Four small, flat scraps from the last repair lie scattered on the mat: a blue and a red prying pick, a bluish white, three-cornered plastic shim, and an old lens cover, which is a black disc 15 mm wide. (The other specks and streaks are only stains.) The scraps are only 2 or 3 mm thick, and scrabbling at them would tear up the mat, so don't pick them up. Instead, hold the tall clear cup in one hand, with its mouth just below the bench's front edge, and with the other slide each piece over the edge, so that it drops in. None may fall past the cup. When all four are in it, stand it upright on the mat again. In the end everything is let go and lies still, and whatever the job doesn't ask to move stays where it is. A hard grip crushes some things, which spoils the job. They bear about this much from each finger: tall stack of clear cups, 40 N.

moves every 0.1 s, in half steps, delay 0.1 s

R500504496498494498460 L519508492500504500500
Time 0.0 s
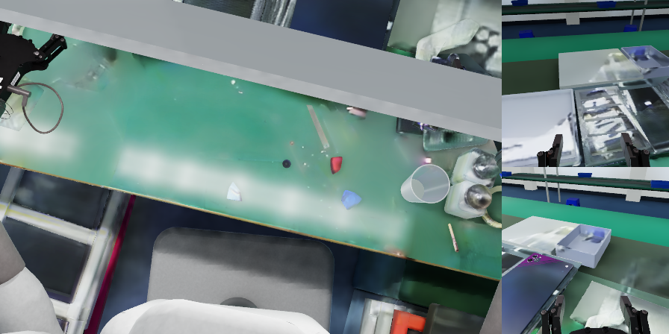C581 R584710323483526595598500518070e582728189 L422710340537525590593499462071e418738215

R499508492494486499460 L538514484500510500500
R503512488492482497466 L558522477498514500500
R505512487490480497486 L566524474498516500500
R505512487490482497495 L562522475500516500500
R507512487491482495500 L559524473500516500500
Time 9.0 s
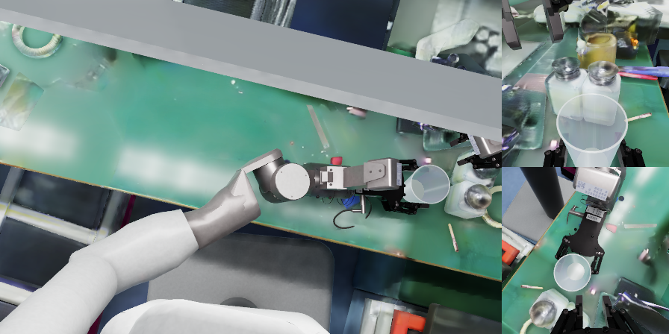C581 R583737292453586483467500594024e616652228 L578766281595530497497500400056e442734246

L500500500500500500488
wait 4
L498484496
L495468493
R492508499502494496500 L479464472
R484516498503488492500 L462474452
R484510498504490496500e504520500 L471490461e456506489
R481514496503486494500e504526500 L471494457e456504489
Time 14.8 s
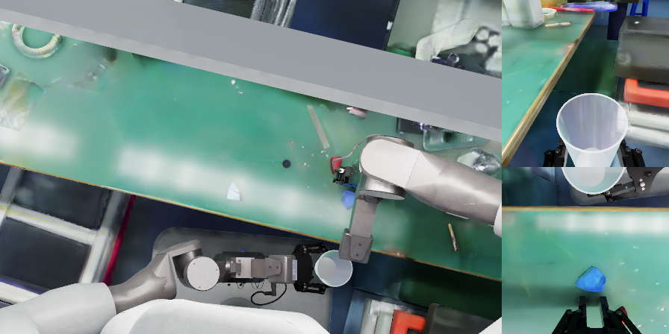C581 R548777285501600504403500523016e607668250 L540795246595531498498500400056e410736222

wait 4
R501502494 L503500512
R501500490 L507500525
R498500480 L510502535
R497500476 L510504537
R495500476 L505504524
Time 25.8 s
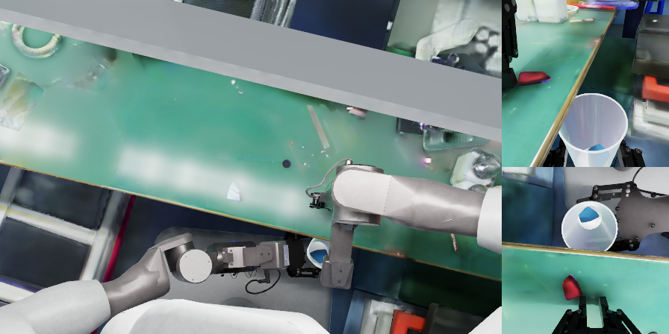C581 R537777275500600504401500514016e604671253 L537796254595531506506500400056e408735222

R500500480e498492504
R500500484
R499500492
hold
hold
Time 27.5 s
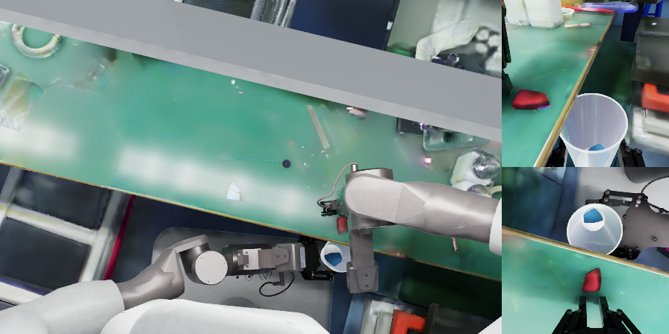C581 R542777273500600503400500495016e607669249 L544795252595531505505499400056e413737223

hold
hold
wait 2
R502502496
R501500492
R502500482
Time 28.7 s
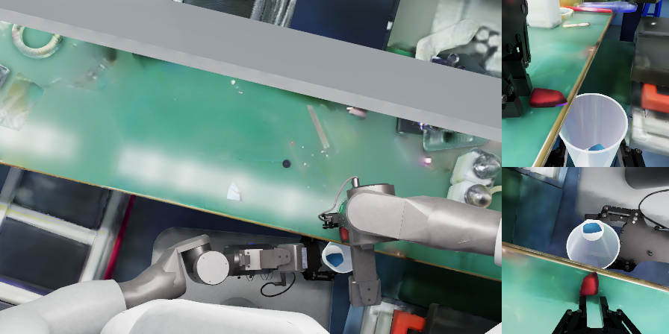C581 R542777267500600504400500494015e609670247 L544796252595531504505499400056e414737223

R501500476e510516481
R499500476
R501500474
R501500474
R501500474
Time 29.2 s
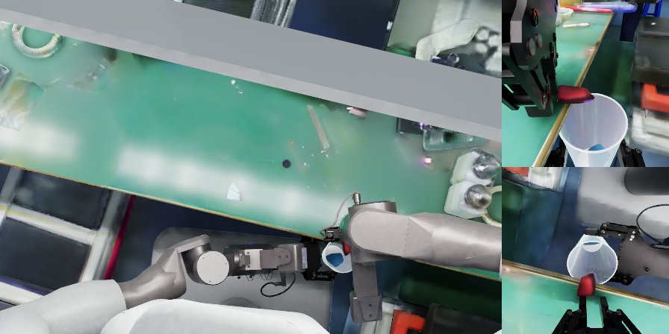C581 R542777261500600504400500494015e611672243 L544796252595531504505499400056e414737223

R501500478
R502502484
R502488498
R501476506
R499480512
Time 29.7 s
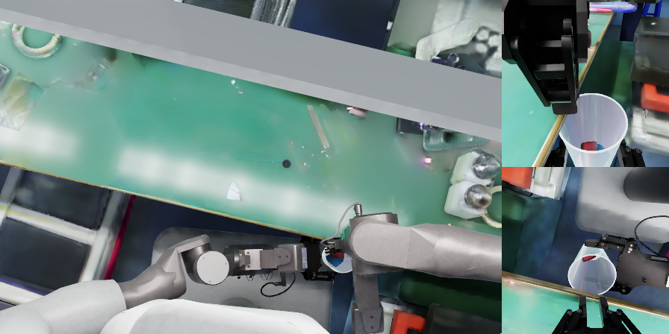C581 R543776258500600503400500494015e612672241 L544796252595531504505499400056e414737223

R499492510
hold
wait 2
R488498519500500500493 L492500501
R480498535500500500493 L486500504
R470498554 L477500507
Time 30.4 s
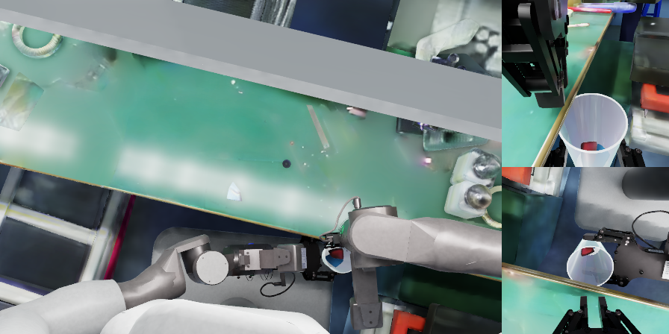C581 R541775260500600503400500494011e611671243 L544796252595531504504500400056e413737223

R463500563 L473500509
R469500550 L477500509
R469500548 L475500507500496500490
R466500554 L471500507
R465498560 L469502510
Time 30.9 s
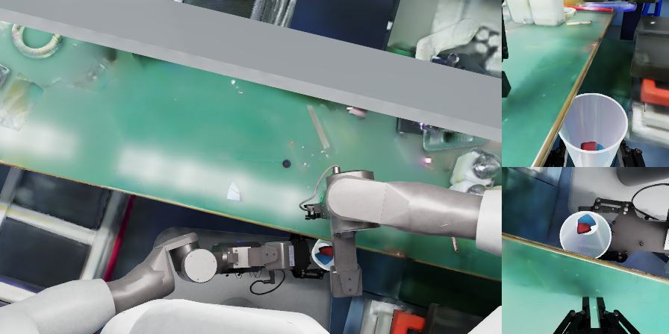C581 R532774275500600503400500494008e602671255 L537796253595531505505500400056e409735223

R462500559e455492545 L467500512
R461500561e451490546 L463500510500496500490
R465498560 L465502510
R464498558 L467500510
R466500552 L469498510
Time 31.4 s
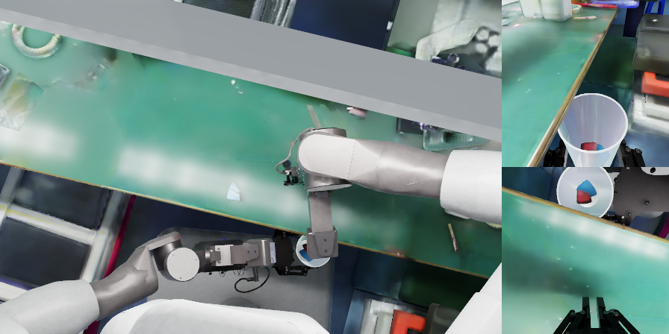C581 R524774289500600503400500494008e592670265 L530795255595531506507500400056e404733222

R471500544 L473500509500496500490
R479500531 L481500506
R483506524 L483500506
R484512520 L483500506
R486514516e477498513 L483500506
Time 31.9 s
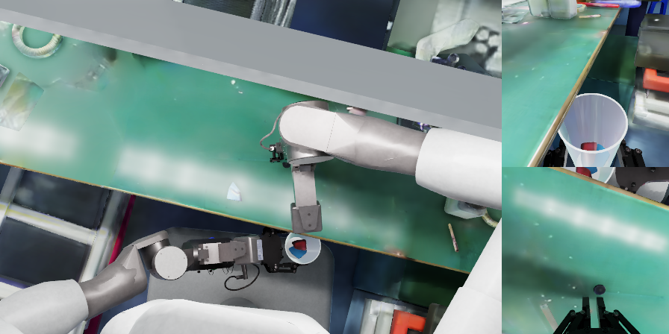C581 R519775298500600504400500494008e585671269 L525796257595531508508500400056e400732222

R489512511e481496512 L486500504
R495508511 L489500505
R497506508 L490500503
R498506502 L489500505e495498489
R500508498 L487500506e495496489
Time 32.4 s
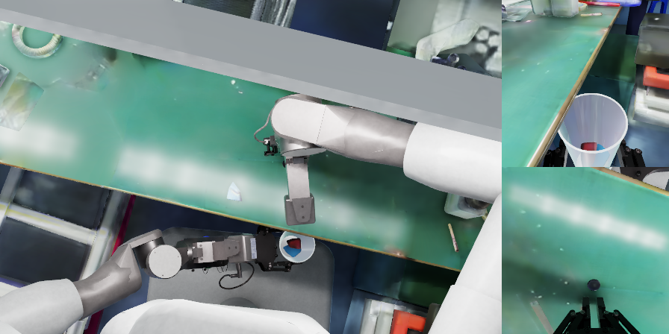C581 R517777300500600504400500494008e582671271 L523796257595531507508500400056e399731222

R500510498 L485500506
R500508498 L486498504
R500504498 L492500503
L496500502
hold
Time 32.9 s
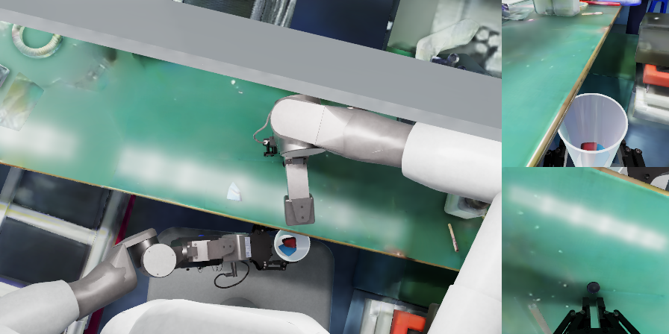C581 R517778300500600504400500494008e582672271 L521796258595531508508500400056e398730220

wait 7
R501500494
R501500490
R502500480
R503500472
R504500467
R506500467
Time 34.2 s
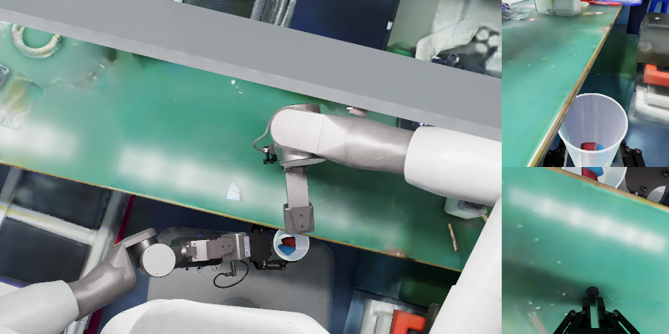C581 R517778295499600504400500494007e583672270 L521796258595531508508500400056e398730220

R507500469
R505500469
R505500469
R504500467
R504500467
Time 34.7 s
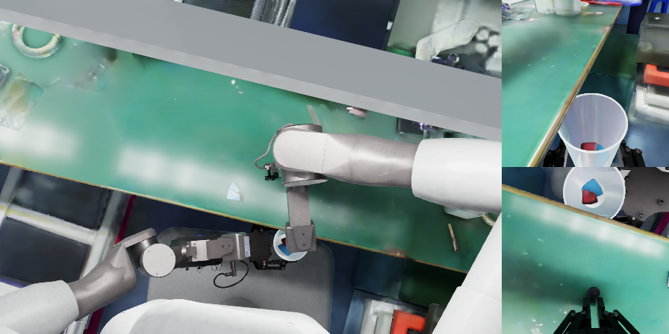C581 R517778288500600504400500494007e585672269 L521796258595531508508500400056e398730220

R504500467
R505500469
R504500467e502490500
R504500467e500490500
R504500467
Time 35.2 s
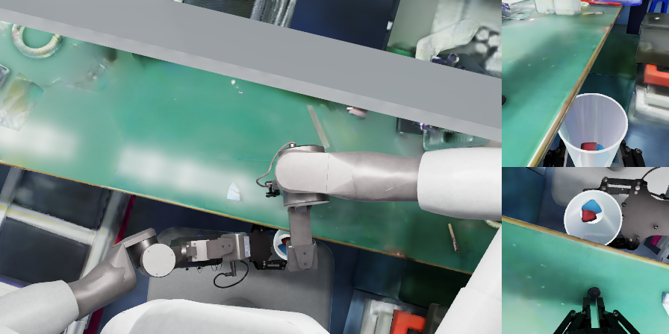C581 R518778282499600504400500494007e587671268 L521796258595531508508500400056e398730220

R500500500
R500500500500500500500
R501488508
R502490520
R502494518
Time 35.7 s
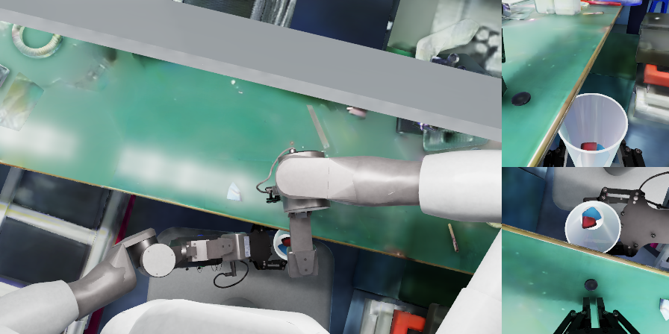C581 R518777280500600504400500494007e588671268 L521796258595531508508500400056e398730220

R499496510
R498496504
R498496504
R500498500
R502500498
hold
R502502498
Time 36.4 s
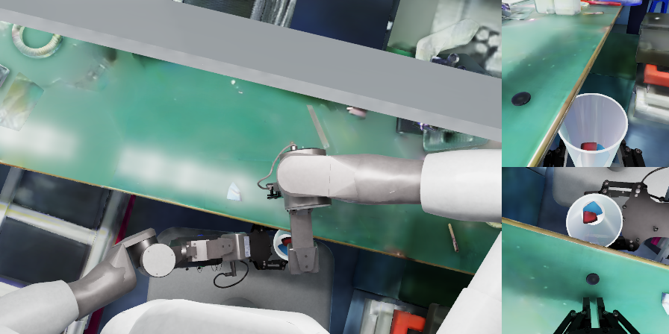C581 R518777281500600505400500495007e588671268 L521796258595531508508500400056e398730220

hold
Re494492505
Re494490505
hold
hold
hold
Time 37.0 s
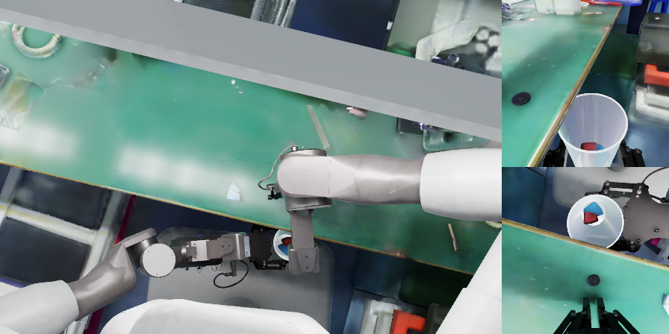C581 R518777281500600505400500495007e588670268 L521796258595531508508500400056e398730220

R501500494500498500500
R501502488
R500504486498498498500
R501502490
R502504496
R502506498
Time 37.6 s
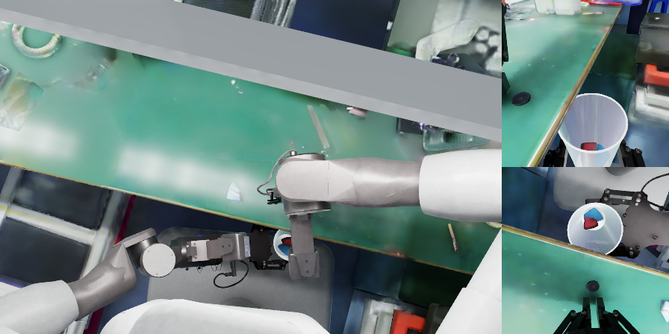C581 R518777279500600504400500493007e587670268 L521796258595531508508500400056e398730220

R500504498
Re494492505
hold
hold
hold
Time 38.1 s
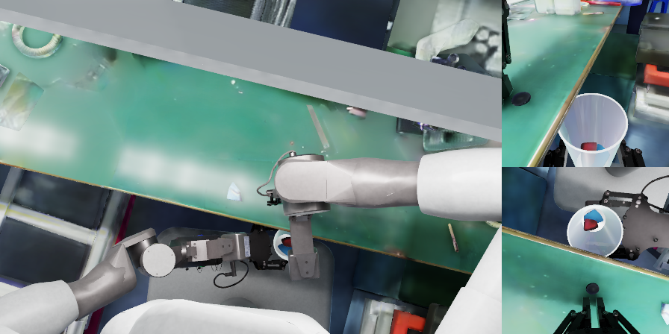C581 R518778278500600504400501493007e587670269 L521796258595531508508500400056e398730220

hold
R502502496
R501502492
R502500484
R503500475
R503502475
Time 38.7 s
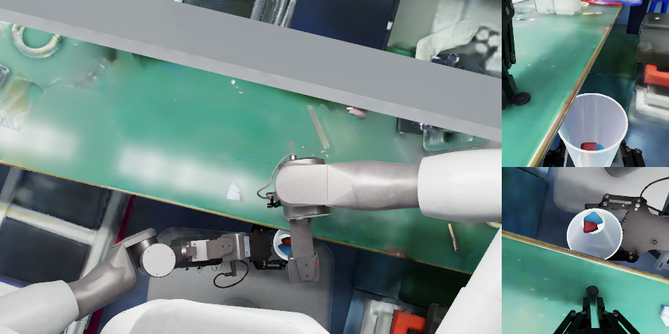C581 R518778277500600504400500494007e587670268 L521796258595531508508500400056e398730220

R501502478
R503502475
R503502475
R503502473
R503502473
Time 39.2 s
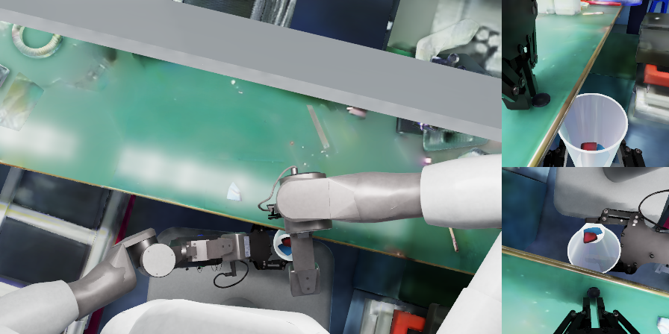C581 R519778272500600504400500494007e588670268 L521796258595531508508500400056e398730220

R503502473
R503502473
R503502475
R503502473
R503502473
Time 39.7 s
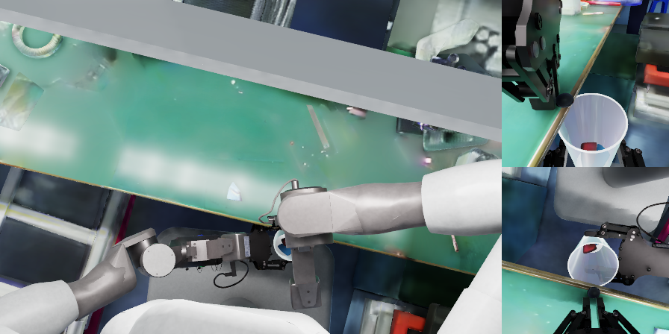C581 R519778267500600504400500494007e588671267 L521796258595531508508500400056e398730220

R503502473
R504502481
R504490496
R503476506
R499480508
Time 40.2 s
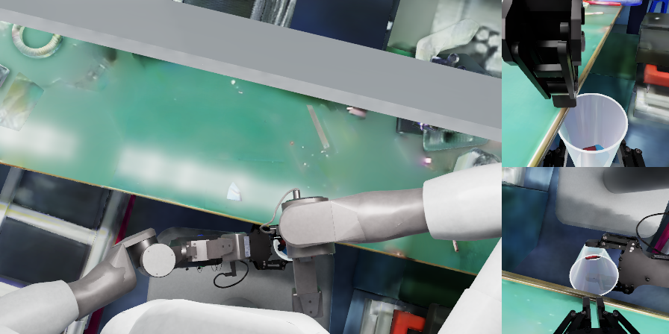C581 R520777263501600503400501493007e589671267 L521796258595531508508500400056e398730220

R496492504
hold
hold
R485498512500498500508 L492500503500498500490
R471496525500498500508 L482500504
R454496541500496502505 L471500507500496500490
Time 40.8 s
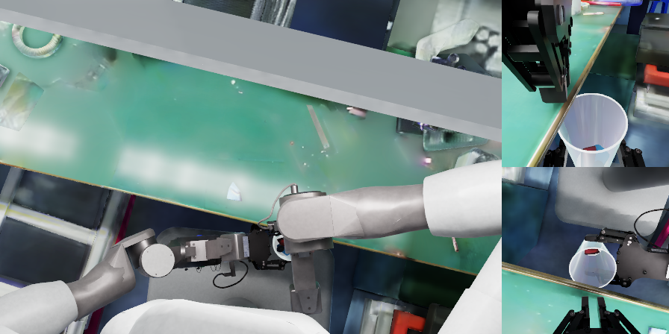C581 R518775266501600503400501493012e588669268 L520796258595530508509500400056e397730220

R447498548 L467500510
R456498539500496500500e455490525 L475500507
R456498537e450486524 L471500507500498502490
R451498546502494500500 L465500508
R449496548502494502500 L463502510500496500490
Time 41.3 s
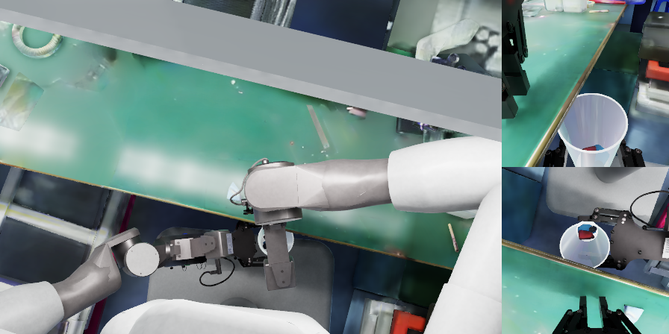C581 R507775276501600503401501490015e577669274 L512795260595531510511500401056e393727220

R449496546 L463500510
R452498542500496500500 L465502508
R458498535 L467502508500498502490
R470498523e467492510 L478502504
R478506517e473496507 L480500504
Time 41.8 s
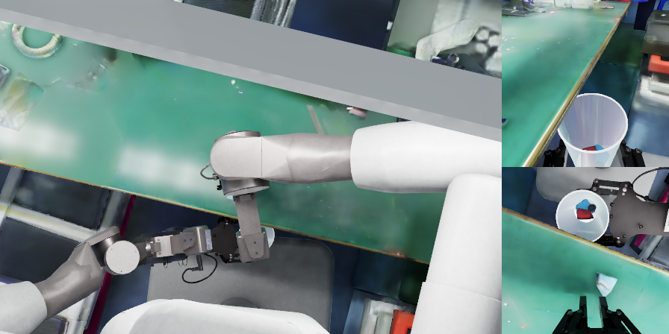C581 R495774286500600503401500486015e566669277 L503796262594531512513499401056e388724219

R484512518502496500500 L481498506502498500490
R485514514 L481502506e495496491
R487512510 L484502504
R491510507 L488502503
R494508505 L488502503498498500490
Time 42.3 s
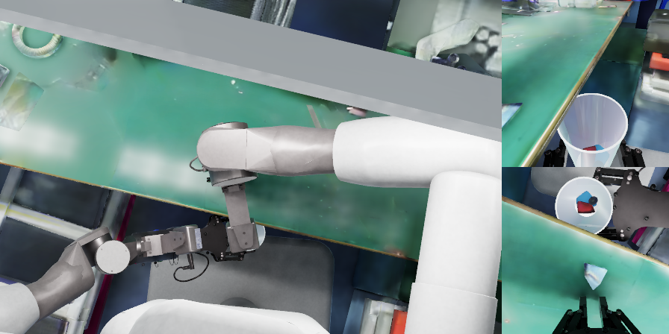C581 R491776289500600504401500485015e561670278 L500795263594531513514500401056e386722218

R498508500 L486502504
R500508498 L484502504
R502506498 L484502504
R502504500 L488502503
L494504501
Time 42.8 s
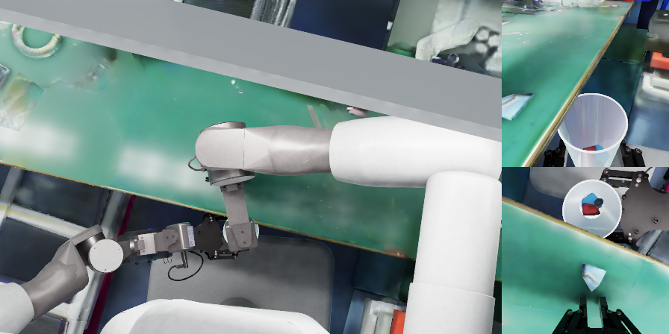C581 R491777290500600504401500485015e560671278 L497795264594531514514500401056e385721218

hold
hold
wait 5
R500500496
R501500490
R502500482
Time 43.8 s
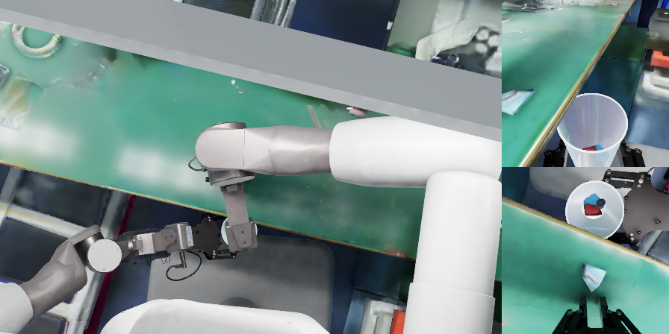C581 R491778289500600504401500485015e560671278 L496796264594531514515500401056e385721218

R505500477
R505500475
R505500475
R505500475
R505500475
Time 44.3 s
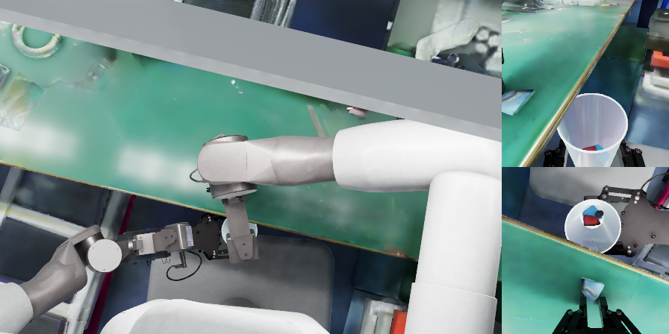C581 R492778284499600504401500485014e562671278 L496796264594531514515500401056e385721218

R505500475
R505500475
R505500475
R505500475
R505500475
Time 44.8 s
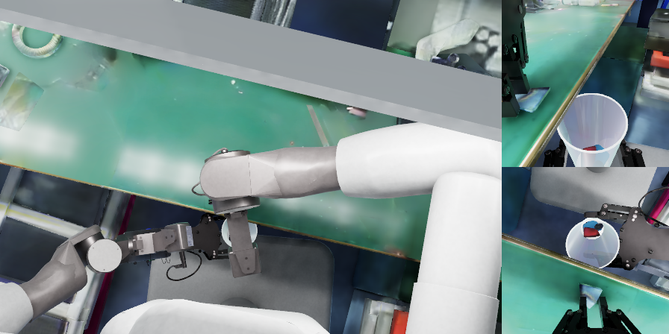C581 R492778279499600504401500485015e563671278 L496796264594531514515500401056e385721218

R505500475
R505500475
R505500473
R505500473
R505500475
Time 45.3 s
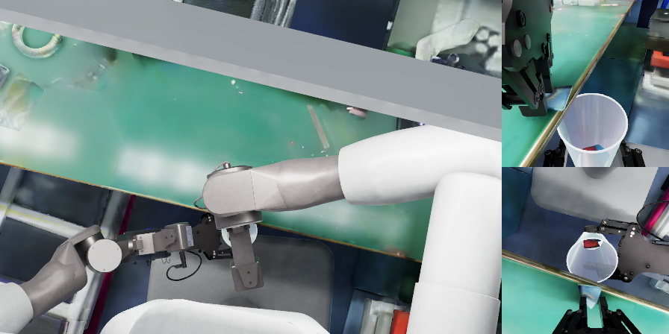C581 R493778274499600504401500485015e564671278 L496796264594531514515500401056e385721218

R505500475
R505500477
R504500483
R502488496
R501476506
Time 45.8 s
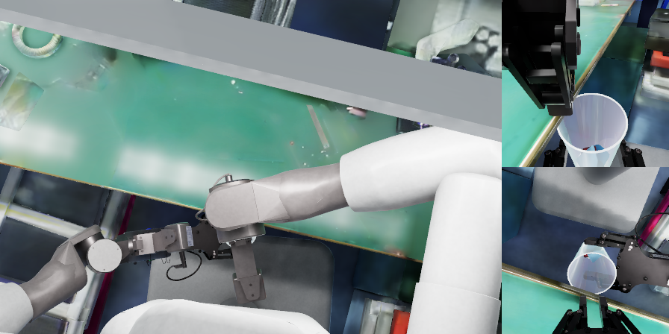C581 R494777269500600504401500485015e564671278 L496796264594531514515500401056e385721218

R497480508e496478502
R496490504e494484503
hold
hold
hold
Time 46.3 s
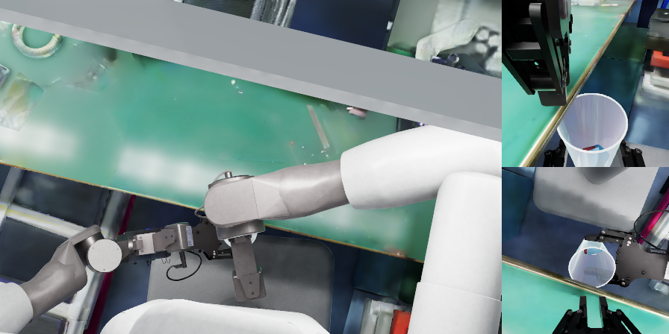C581 R494775270500600504401500485015e564668278 L496796264594531514515500401056e385721218

R517492504498498500540
R535486510498500500540
R555482520500502500540 L496498486
R563478523500500500523 L493498471
R555480520500500498511 L492498469
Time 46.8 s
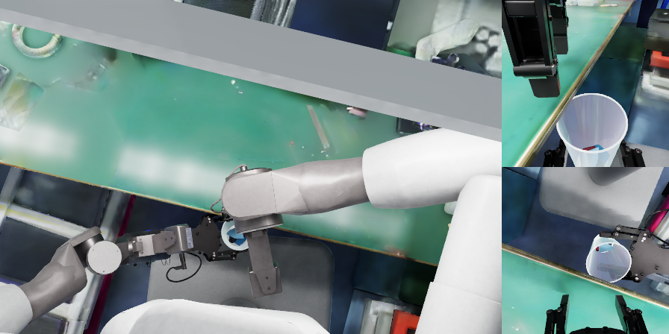C581 R502772272500600502401500484062e571665276 L496795262594531514515500401056e384720217

R555480520 L495478472
R561478521 L495456476
R565476525 L493450477
R565476525498502500500 L494442487
R565476523 L498434496
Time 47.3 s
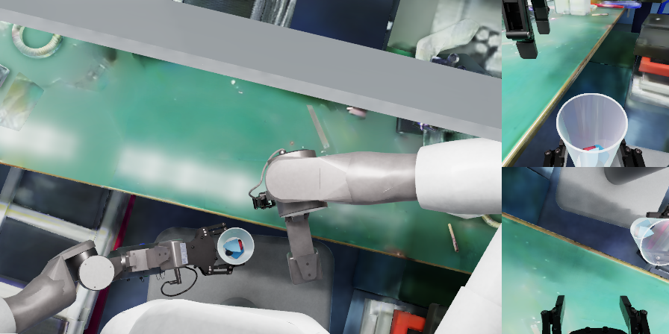C581 R518766277500600501401500484069e586658268 L494786256594531514515499401056e378714215

R563476525 L500432500
R557478522 L501430506e475466495
R553480520 L503428512e477466497
R546482517e542506465 L504432514
R538484514498500500500e535512470 L505442528502498500490
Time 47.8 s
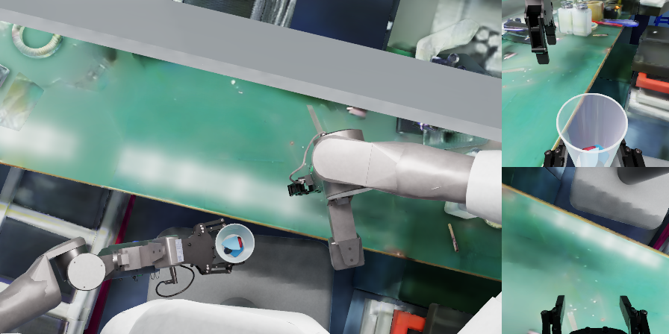C581 R533761282501600501401501484069e596654260 L495769258594531514515499401056e372707215

R529488511 L509446543
R525490511 L509452545
R513494509 L512472553502496500490
R504498504 L513490565
L516494567502494500490
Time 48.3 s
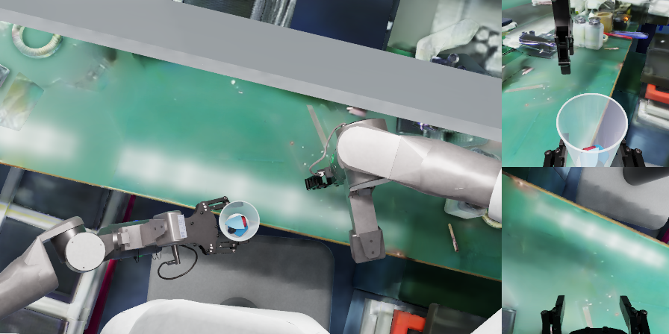C581 R537760284500600500401500484069e601655255 L497761268594531516517499401056e372706218

L513498565502494500490
L512500555
L510500549502496500490
L509500541
L505500524
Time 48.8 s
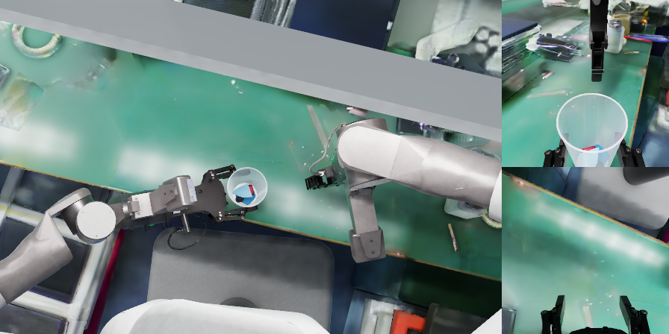C581 R537760284500600500401500484069e601655255 L500761281593531519520500402056e377712222

L502508516
L501514512e511514495
L503514510500498500490e511514495
L501512510
L501514508
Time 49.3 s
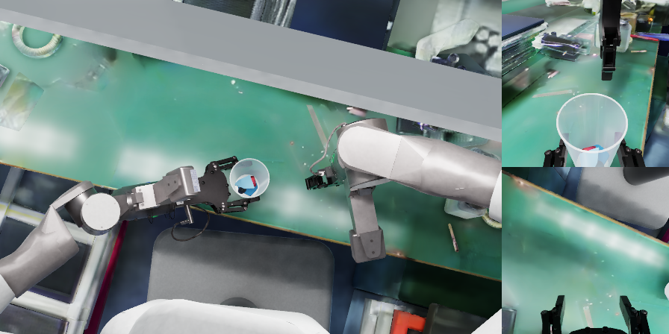C581 R537760284500600500401500484069e601655255 L501763285593531520521500402056e379716222

L503512506
L502510502
L502510500
L502506500
L502502500
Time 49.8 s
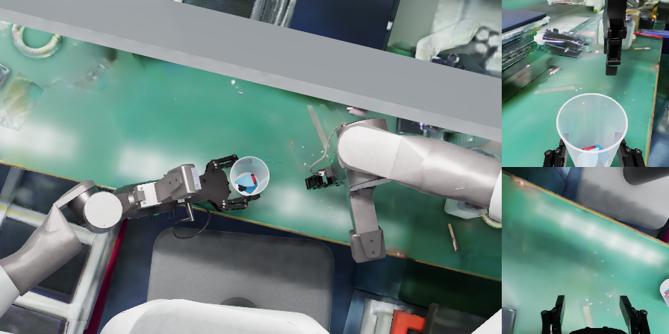C581 R537760284500600500401500484069e601655255 L501766286593531521522500402056e381717222

hold
hold
hold
L500502498500500500515
L500502498500500500515
L500502498500500500512
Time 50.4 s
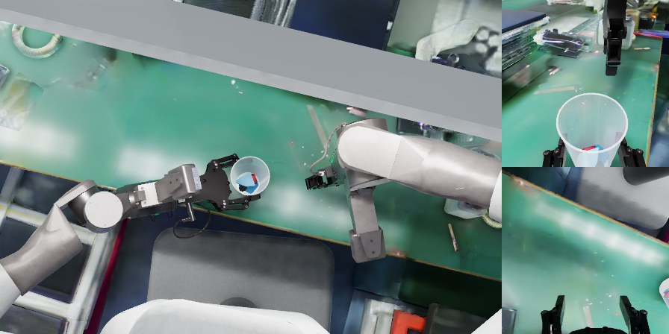C581 R537760284500600500401500484069e601655255 L501766286593531521522500402068e381717222

hold
hold
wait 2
L482494498
L465488494
L447480490
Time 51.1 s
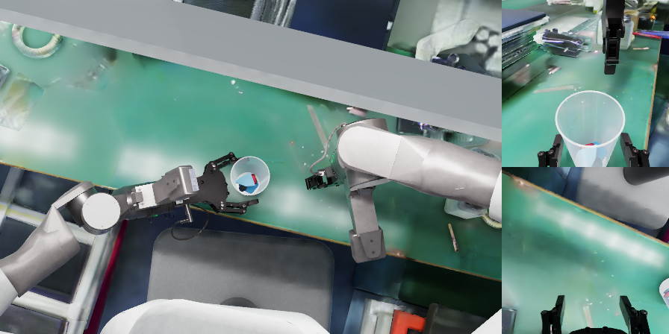C581 R537760284500600500401500484069e601655255 L499765285593530521522500402070e379715222

L438474485
L452480489
L450472490
L440458487
L440460489
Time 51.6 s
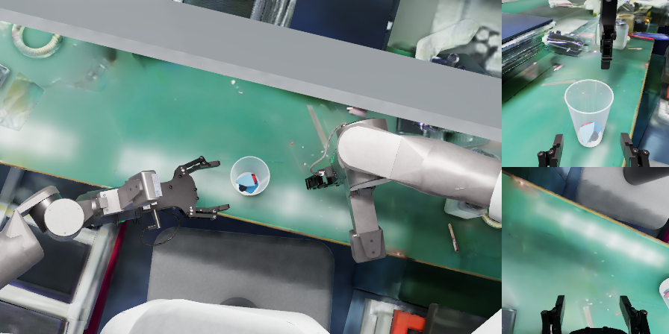C581 R537760284500600500401500484069e601655255 L486759282593530521522499402070e370702220

L450466488
L473480493
L492494497
hold
hold
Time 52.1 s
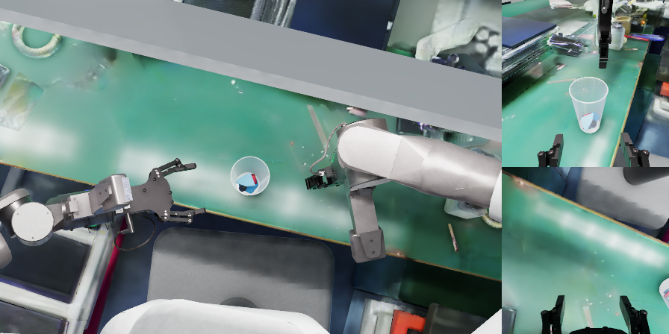C581 R537760284500600500401500484069e601655255 L478753280593531521522500402070e364690221

hold
hold
hold
hold
hold
hold
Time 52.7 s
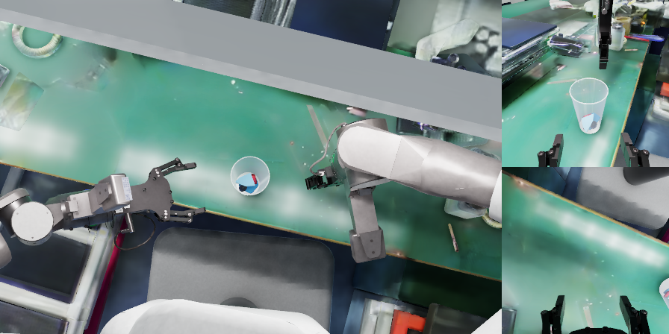C581 R537760284500600500401500484069e601655255 L478753281593530521522500402070e364689221

hold
hold
hold
hold
hold
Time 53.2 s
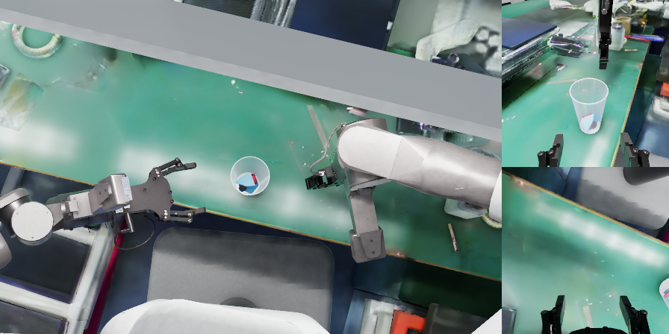C581 R537760284500600500401500484069e601655255 L478753281593530521522500402070e364689221

hold
hold
hold
hold
hold
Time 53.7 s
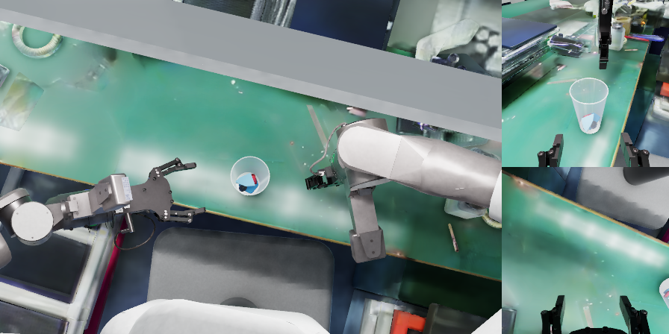C581 R537760284500600500401500484069e601655255 L478753281593530521522500402070e364689221

done
